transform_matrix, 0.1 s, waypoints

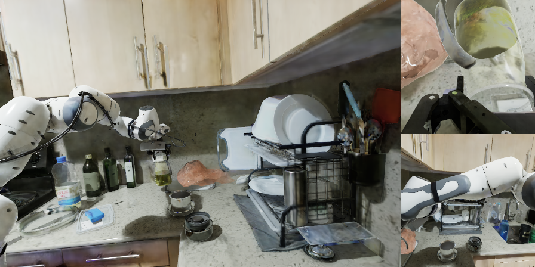R 752 400 199, 37 33 -87, -64 77 2, 74. Camera 80 -650 467, 69 72 -11, 71 -70 -7
matrix: -0.673 -0.639 0.372 0.752 -0.547 0.769 0.331 0.400 -0.498 0.019 -0.867 0.199; gripper: 0.074

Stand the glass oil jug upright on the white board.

matrix: -0.750 -0.506 0.426 0.766 -0.439 0.863 0.251 0.383 -0.494 0.001 -0.869 0.191; gripper: 0.034
